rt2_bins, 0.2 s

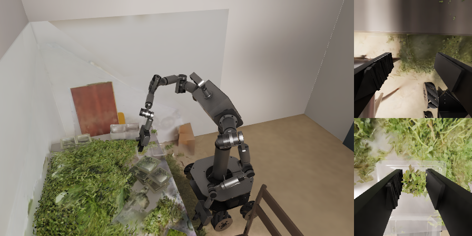R 731 -30 74, 35 -4 -93, -12 -99 0, 36. L 464 444 -338, 35 0 -94, -2 -100 0, 72. Base. Camera 960 1337 1273, -29 -77 -56, -93 36 0

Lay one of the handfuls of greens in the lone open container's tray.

0 134 136 107 128 126 128 130 128 128 128 128 128 128 0 128 128 128
